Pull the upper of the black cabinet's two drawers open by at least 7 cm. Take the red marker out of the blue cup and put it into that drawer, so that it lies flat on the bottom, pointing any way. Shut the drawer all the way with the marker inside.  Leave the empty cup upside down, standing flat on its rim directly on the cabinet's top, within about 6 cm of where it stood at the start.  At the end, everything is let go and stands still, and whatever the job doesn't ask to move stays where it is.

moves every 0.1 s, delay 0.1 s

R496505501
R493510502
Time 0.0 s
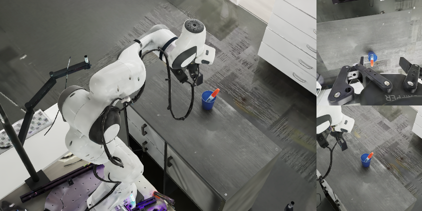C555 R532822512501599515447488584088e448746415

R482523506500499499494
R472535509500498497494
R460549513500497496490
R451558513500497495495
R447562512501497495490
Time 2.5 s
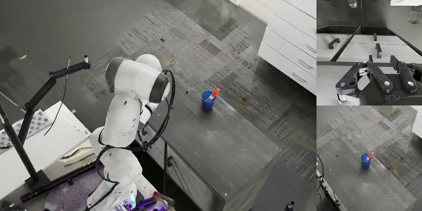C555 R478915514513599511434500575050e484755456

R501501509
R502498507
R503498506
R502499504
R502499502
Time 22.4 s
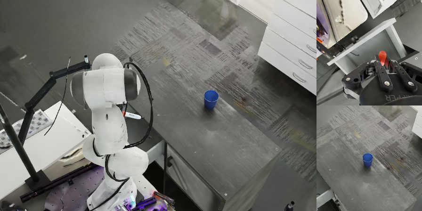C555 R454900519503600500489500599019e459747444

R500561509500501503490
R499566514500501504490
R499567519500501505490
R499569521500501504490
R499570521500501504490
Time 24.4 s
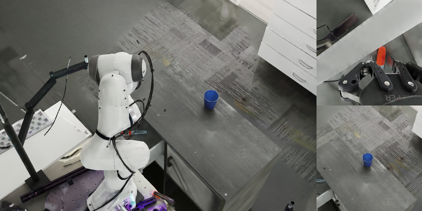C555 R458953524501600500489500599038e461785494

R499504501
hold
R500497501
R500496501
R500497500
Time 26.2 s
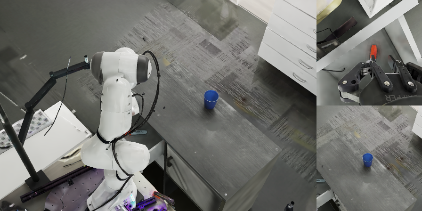C555 R454934527499600502487497599038e466770482

R476436466501472492500
R468449461502468492500
R463469458502467491500
R461484457502467490500
R467502465501473491500
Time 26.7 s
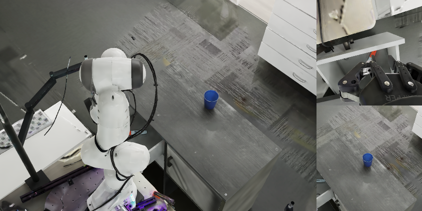C555 R442914517505600507453496588038e462754462

R474515474501479492500
R490530488501488495500
R500544498500494497500
R510550511500498498500
R514553520500500498500
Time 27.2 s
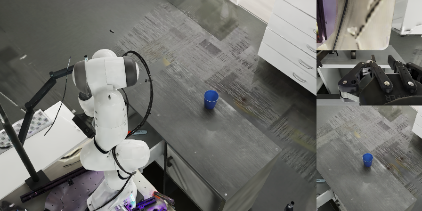C555 R435919506511599511434499575038e457755463

R524543531502500497500
R532533539504500496500
R539522545505499495500
R547515549507499493500
R553512552507499492500
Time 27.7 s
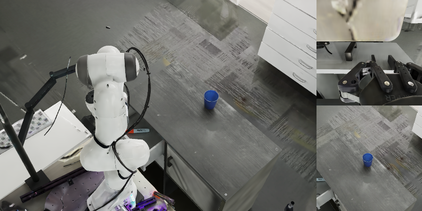C555 R443929513515598513435500576038e456764476

R556511553508499491500
R556511552507499492500
R554511550506499492500
R547510544504499494500
R541510538503499496500
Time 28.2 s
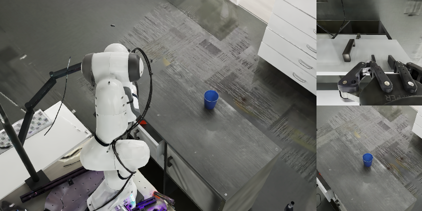C555 R460930530523595521435499576038e460767480

R532509530501498497500
R527509524501497498500
R519509517
R513508513
R510508510
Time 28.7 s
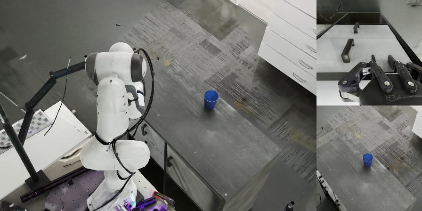C555 R468931538526594523436499577038e462770482

R510507509
R510507509
R510507509
R510507509
R511505509
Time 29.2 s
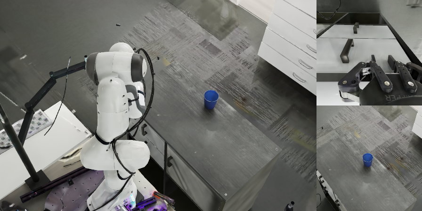C555 R468932538525594523434499575038e462770483

R511502508
R511500508
R511499508
R511499508
R511499508
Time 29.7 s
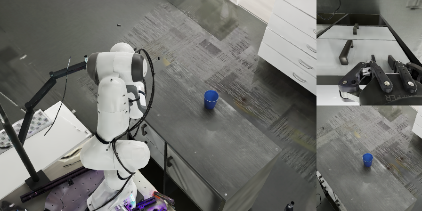C555 R468933538524595522434499575038e463771484

R511499508
R511499508
R511499508
R511499508
R505496504
R499493499
R490481490
R480469482
R480444481
R481423479500502498500
R498417479498508497500
R516420477497513496500
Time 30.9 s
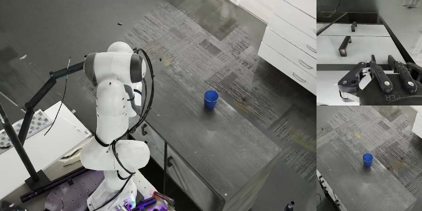C555 R465923540524594524433498574038e462766478

R500500500500500500500
R500500500500500500500
hold
hold
hold
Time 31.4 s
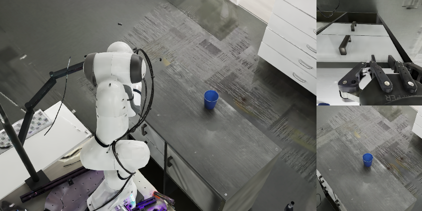C555 R465923540523594524433498574038e462764477

hold
R494497495
R488494490
R478481481
R468468473
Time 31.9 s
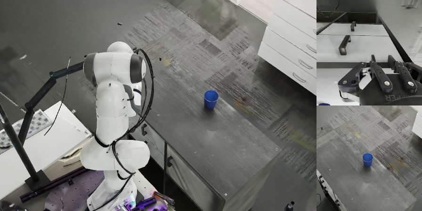C555 R465923540523594525433497574038e462763476

R470444471
R478424470499501499500
R503422473497508497500
R526429473495513496500
R550450474492522495500
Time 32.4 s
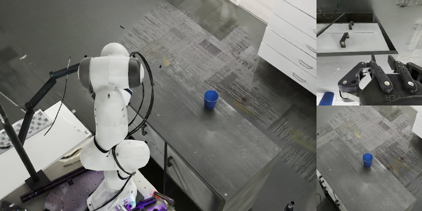C555 R460904542525594525438496578038e461754462

R566470477490528495500
R573484482490532494500
R575492490490533494500
R574496497492534492505
R572499502492535491506
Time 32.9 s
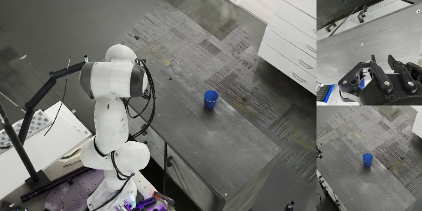C555 R491890541540591507472506596039e465750453

R571504505494536489513
R569507508494536488509
R568510510495536486519
R568512512496535485512
R568513514497535484523
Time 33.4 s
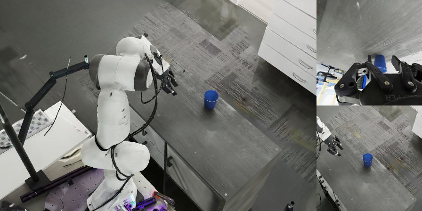C555 R525886545554582483518509598060e469758466

R567513515498534482514
R559516513499530484522
R551520511499526486512
R525520507498517492509
R504517505498511497500
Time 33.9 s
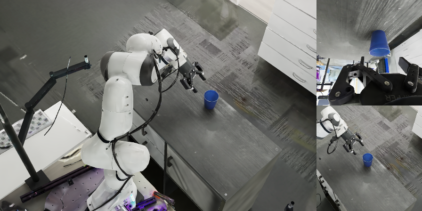C555 R556887550563568462553498585087e474773484

R487513502498506501500
R479509500499504503500
R477507497499504504500
R477507495498504505500
R479506496498502504500
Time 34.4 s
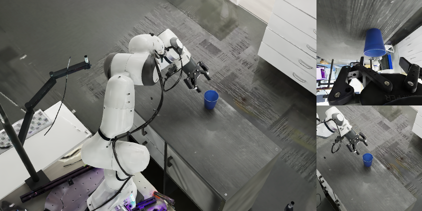C555 R559889552563566458558496582088e476779489

R486505497499501503500
R493503498
R498502497
R501501496
R501501497
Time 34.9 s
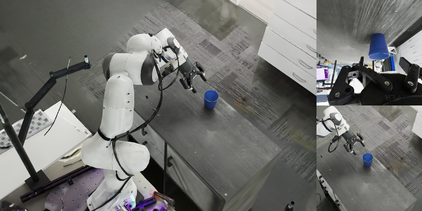C555 R554890551561567457559498581088e475779489

R501501497
R501501497
hold
hold
hold
hold
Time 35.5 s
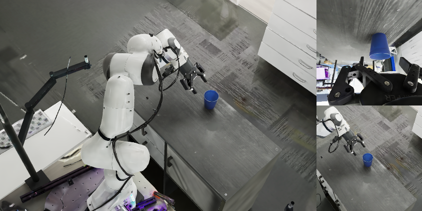C555 R555891550560567456559499580088e475779489

hold
hold
hold
hold
hold
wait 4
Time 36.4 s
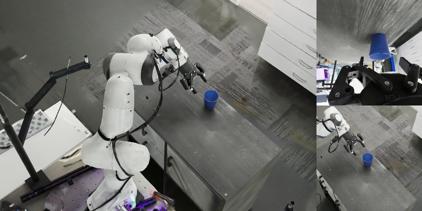C555 R555891551560567457559499581088e475779489

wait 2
R505503499
R509507498
R517514493
R524521490
R528528486
R531532484
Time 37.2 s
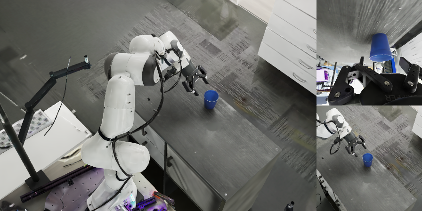C555 R558894548559569457560499580088e477779488

R530530486498499498500
R527526488498498497500
R522519493498498497500
R518514496499498496500
R513508500499499496500
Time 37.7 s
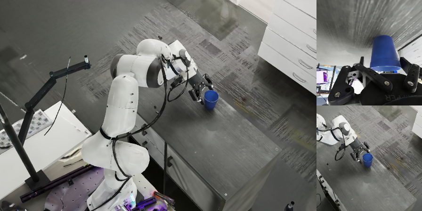C555 R566903542558569457560500580088e481783489

R510504502499499496500
R509502503499499496500
R509502503499499496500
R508501503499499496460
R507500504499499496460
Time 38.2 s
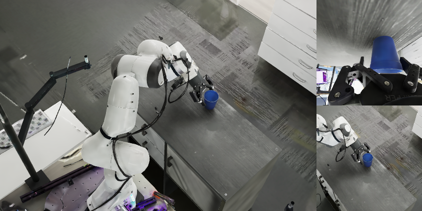C555 R566904541558569457560501580088e482783490

R506501504499499497460
R505501504499500497460
R504501505500500497460
R504501505500500497460
R504501504500500497460
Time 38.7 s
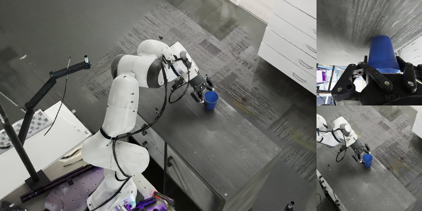C555 R567904541559569457559500581071e482784490

R504501504
R503501503
R502501502
hold
hold
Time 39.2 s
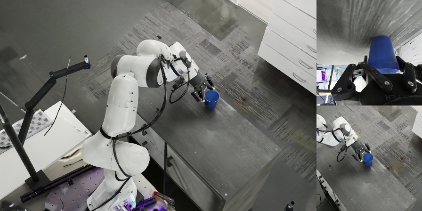C555 R568904543561567457559499581071e481785491

R499501499
R499501499
R499501499
R499501499
R499501499
R499501499
R499501499
R499495499502500504490
R499488500504500507490
R498480501510500514490
R498473502515500522490
R497471501520499528490
R496472499523499531490
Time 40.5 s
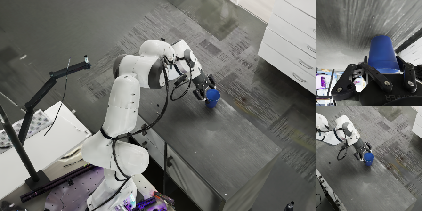C555 R569904544555573460560499580071e483783489

R494476497524498532490
R491480497524497531490
R489486498524497530490
R487489499525497529490
R486493501525497529490
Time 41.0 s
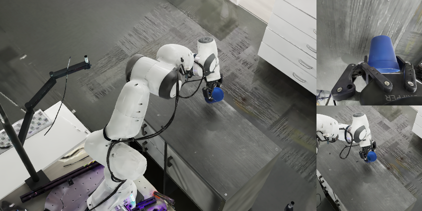C555 R571899545521596482561501579071e496774476

R487495501525497528490
R489495502525497527490
R490497504525498527490
R490500504524498527490
R493501506524498527490
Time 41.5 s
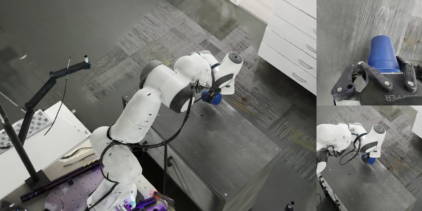C555 R568901545484598511561501579071e508774464

R496504507521498523490
R498507507518498519490
R498511508513498513490
R497513508509498508490
R497509509507498504490
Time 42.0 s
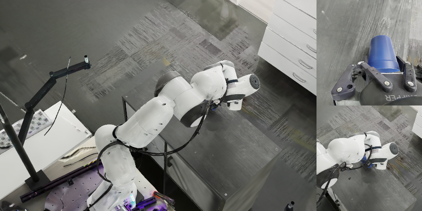C555 R566907543457585531561502579071e521783457

R497504509505498502490
R500500500500500500490
hold
hold
hold
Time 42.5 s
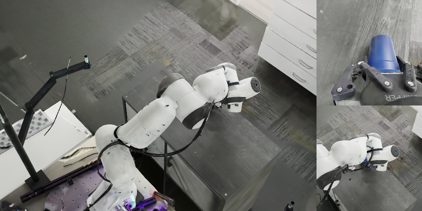C555 R566910543455583532560502580071e523786457

R500499499500500500517
R500499499500500500517
R502493499497500496517
R505486500495499491510
R508477502489498482500
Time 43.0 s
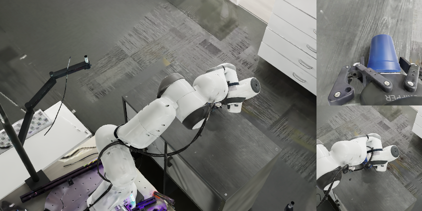C555 R566911543455583532561502580088e522785458

R507469504484497475500
R500470506480498470500
R493472505478499468500
R489479502478499467500
R490483499478500468500
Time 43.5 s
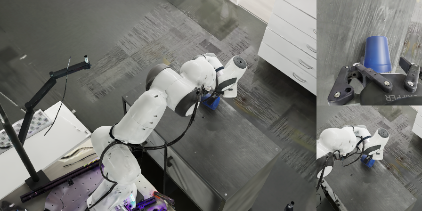C555 R568906547482598511559502581088e512779466

R492486496479500468500
R495488495480500469500
R496490494480500469500
R495493493480500470500
R494497493480500471500
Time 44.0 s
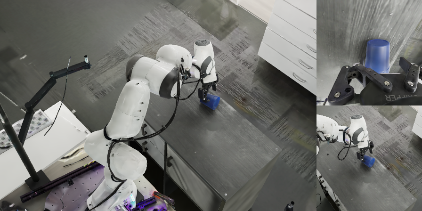C555 R565905548523596482559501581088e495777479

R493500494480499472500
R497499497484499477500
R501497501489499482500
R506493503494500489500
R509491502497500494500
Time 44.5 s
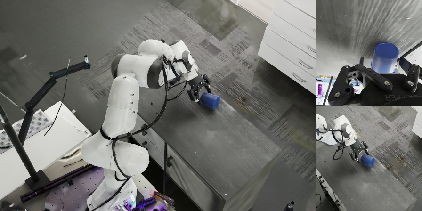C555 R561908546550579464558500581088e482781488

R509490501498500497500
R507489501
R504490501
R502492502
R501493502
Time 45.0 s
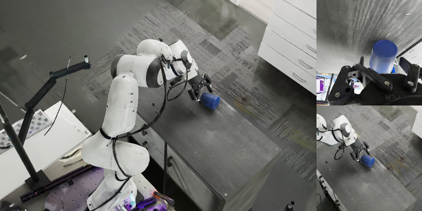C555 R563907546552577462559500581088e481783490

R500495501
R499497500
R499498499
R499498499
R499498499
R499498499
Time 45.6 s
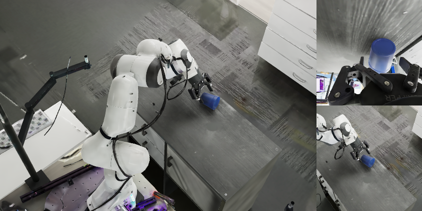C555 R563906547553576462559499581088e481783490

R499499499
R499499499
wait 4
R499500498
R499500498
R501507499500498501500
R504513499500496501500
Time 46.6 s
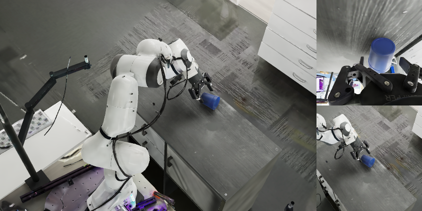C555 R564905547553576462558500581088e481783490

R508518497501496500500
R512522496502497500500
R513523497
R513522498
R510517502
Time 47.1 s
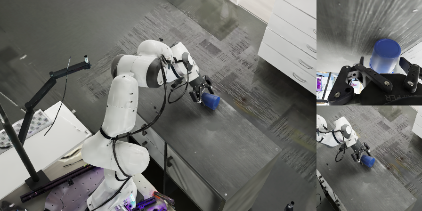C555 R565908544553576462556501583088e481784490

R508513504
R506511505
R506510506
R505509506502499500460
R504507505502499500460
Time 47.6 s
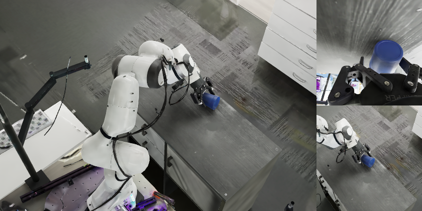C555 R566910544553576463556501583086e482785490

R503504505501500500460
R502501504501500499460
R501493505503500503460
R500487505505500506460
R500476505510500513460
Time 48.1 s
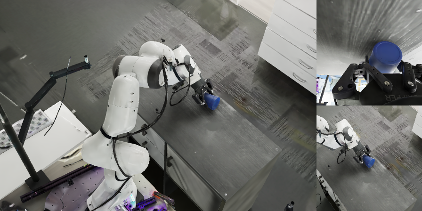C555 R567911545554577465555500584067e484784490

R497466504514501520490
R495465502517501527490
R492467500519501530490
R489474499521500531490
R486481499521500530490
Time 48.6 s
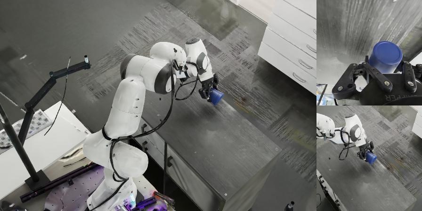C555 R570903547532592479556500583067e492777481

R484486500521499530490
R482488501521499530490
R482490503521499530490
R482490504521499530490
R482491504520499531490
